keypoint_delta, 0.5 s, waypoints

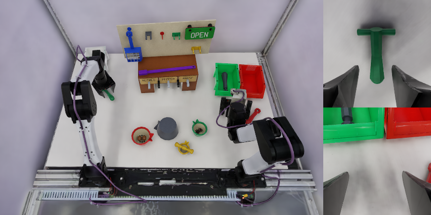R 339 914 511, 29 37 88, 96 -15 -25, 84. L -318 924 613, -12 98 14, 79 1 62, 50. Camera 957, -2 87 49, 100 3 0

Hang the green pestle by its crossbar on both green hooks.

R500500500 L498516504497498501505500506
